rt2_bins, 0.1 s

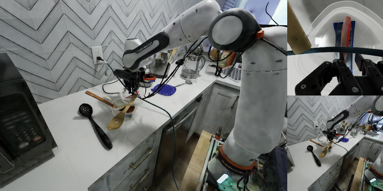R 635 -58 45, 1 -1 -100, 100 -5 1, 29. Camera 153 501 488, 48 -70 -53, -81 -59 5

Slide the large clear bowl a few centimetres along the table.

0 128 128 139 128 128 128 174
